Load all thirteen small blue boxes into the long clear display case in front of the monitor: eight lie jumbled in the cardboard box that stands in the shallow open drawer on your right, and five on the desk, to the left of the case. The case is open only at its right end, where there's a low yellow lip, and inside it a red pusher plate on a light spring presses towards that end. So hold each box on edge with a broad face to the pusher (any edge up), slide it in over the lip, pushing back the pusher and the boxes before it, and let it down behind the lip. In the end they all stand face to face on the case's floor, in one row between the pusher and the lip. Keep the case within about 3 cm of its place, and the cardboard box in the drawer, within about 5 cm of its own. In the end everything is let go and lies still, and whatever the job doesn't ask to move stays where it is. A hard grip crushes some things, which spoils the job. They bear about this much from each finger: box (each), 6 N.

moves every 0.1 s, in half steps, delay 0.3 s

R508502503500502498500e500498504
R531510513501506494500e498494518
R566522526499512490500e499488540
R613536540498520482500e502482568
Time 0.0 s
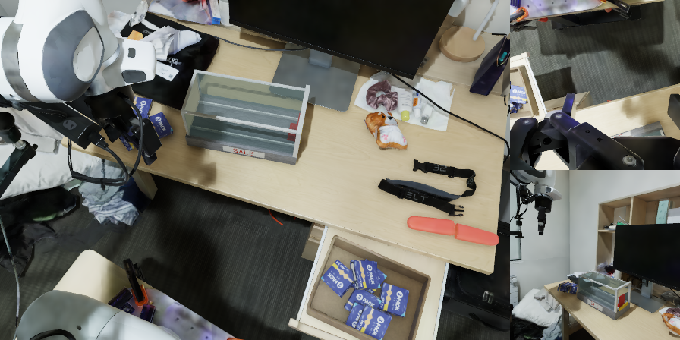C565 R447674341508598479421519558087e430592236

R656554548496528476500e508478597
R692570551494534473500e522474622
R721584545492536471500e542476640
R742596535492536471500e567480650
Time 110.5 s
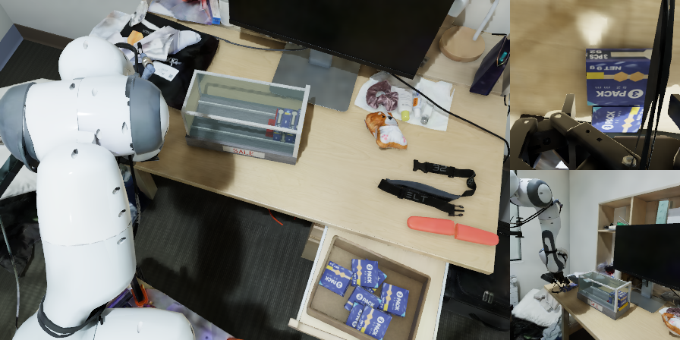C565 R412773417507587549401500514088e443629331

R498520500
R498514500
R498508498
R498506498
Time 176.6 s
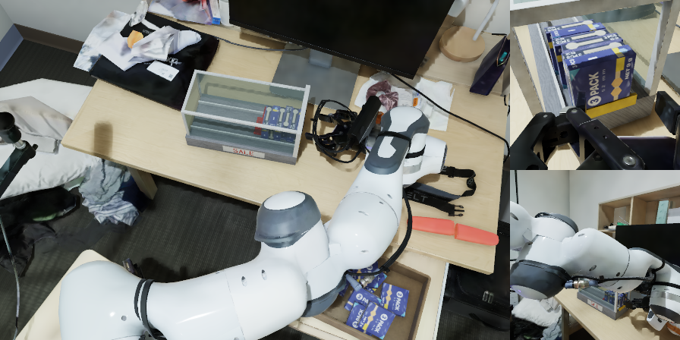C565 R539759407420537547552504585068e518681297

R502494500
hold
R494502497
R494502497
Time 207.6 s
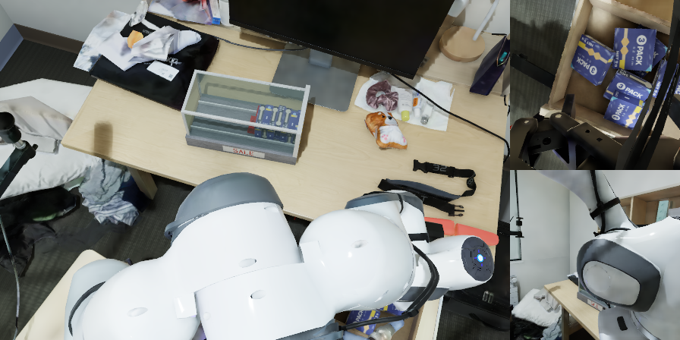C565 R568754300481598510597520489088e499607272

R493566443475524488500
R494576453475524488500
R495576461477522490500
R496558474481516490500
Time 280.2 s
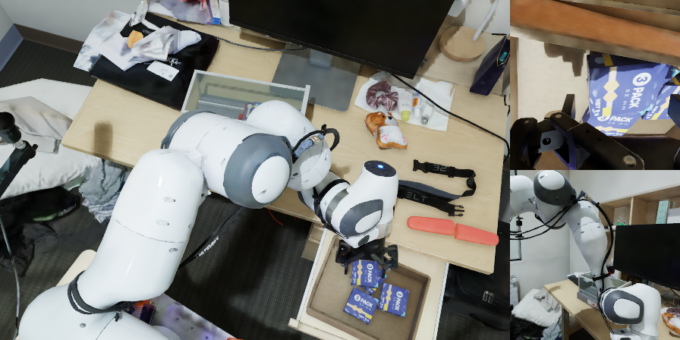C565 R572789310506589454598487486088e489645325

hold
hold
R500496500
R500496498
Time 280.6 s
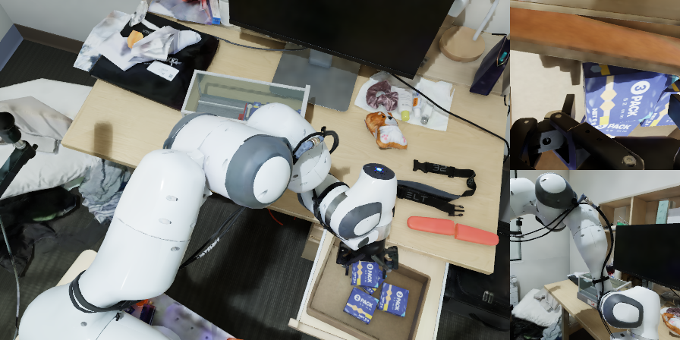C565 R573791310507589454598485486088e490647326

R498496498
R498496498
R498496498
R498496498
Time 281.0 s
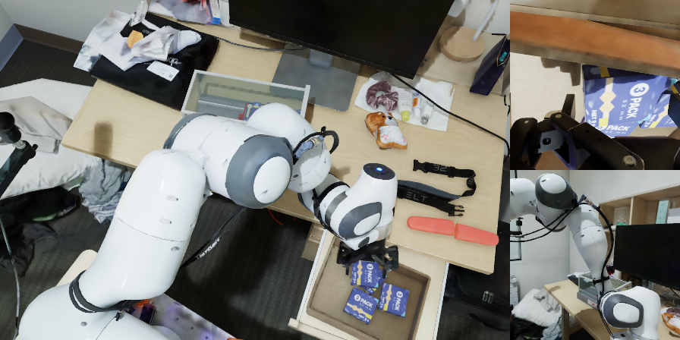C565 R573791311507589455598486487088e490647326

R498496498
R498496498
R498496498500500500480
R498496500500500500480
R496496500500500500484
R496498500500500500494
R496498500
R496498500
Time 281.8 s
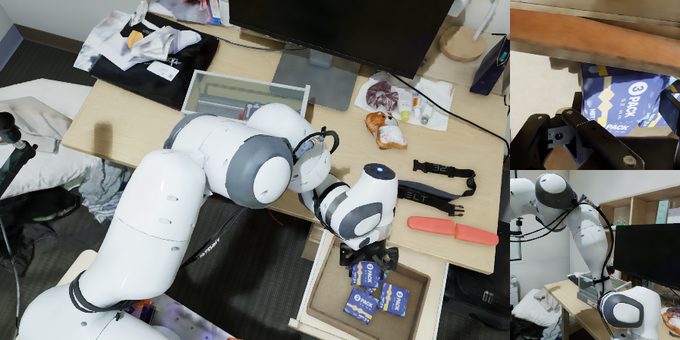C565 R573791310507589455598486487068e490647326

R496498500
R496498500
R498496500
R498496502
hold
R498476498
R497454494
R495422490
R493398489
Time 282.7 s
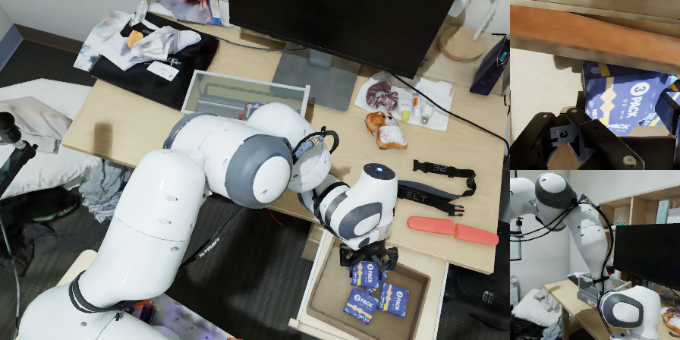C565 R573791310507589455598486487068e489646326

R491418493
R487446493
R487474493
R491490491496500504500
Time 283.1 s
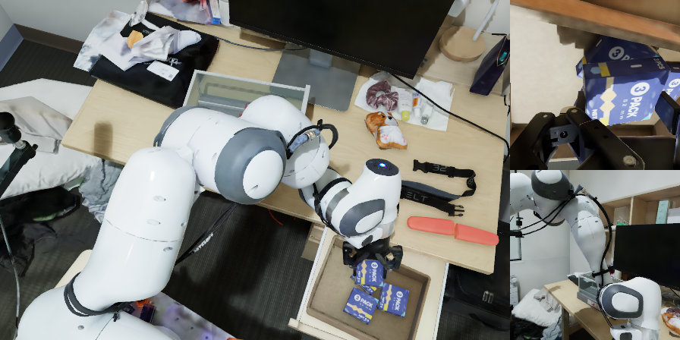C565 R574780310509589456598484487068e487640325

R497496492496500504500
R499496494496500504500
R500496496
R504496498
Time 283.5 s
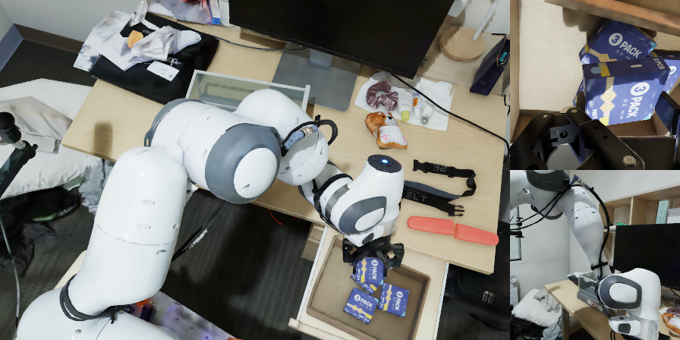C565 R572777309508590457598485487068e485635324

R506496501
R508498503
R506500503
R504502502
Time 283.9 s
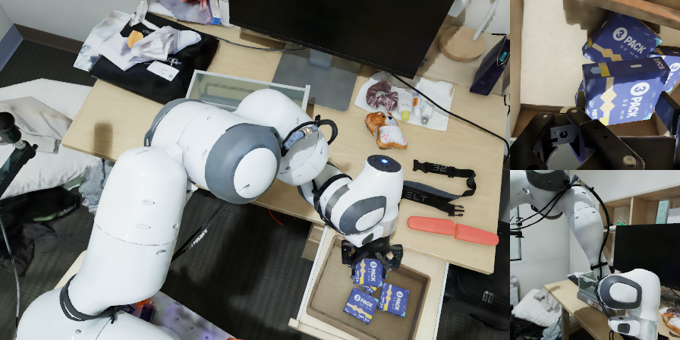C565 R571777309507589455598486487068e485635324

hold
hold
R500504502
R500504502
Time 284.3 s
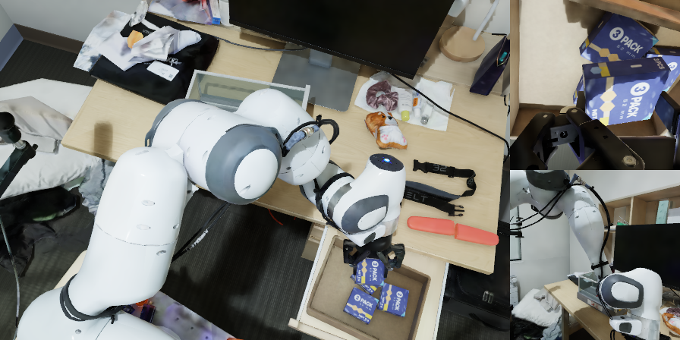C565 R572776309507589455598486487068e485635323

R500504502
R499478516502498500500
R500452528504496502500
R494430552515490509500
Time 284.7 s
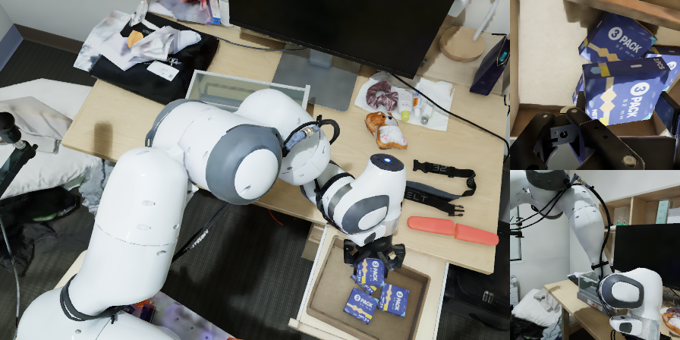C565 R572776309507589455598486487068e485635323

R486416569525482516500
R479420577534474521500
R471430578540472526500
R465444575542470528500
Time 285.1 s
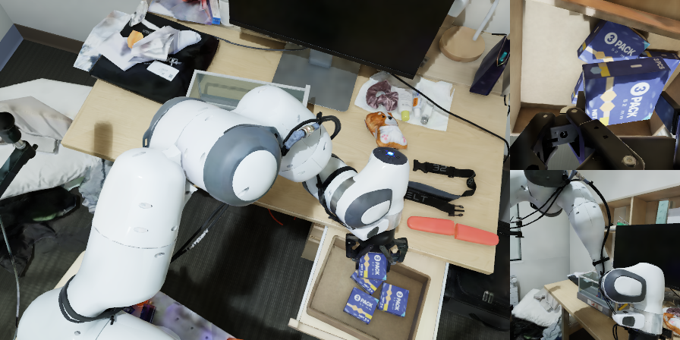C565 R573770315506591459599488489068e485630320

R459456575544470528500
R457466577544470528500
R455474578544470528500
R455480580542470528500
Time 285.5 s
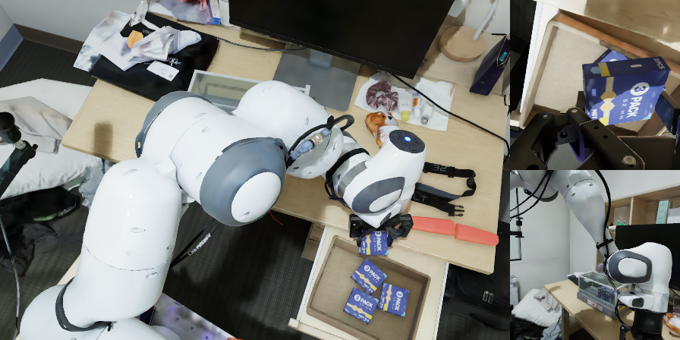C565 R572760327500597477600500502068e487621312

R459484583542470526500
R463488585542470526500e534496461
R463492585542470526500e539506465
R465496585542470526500
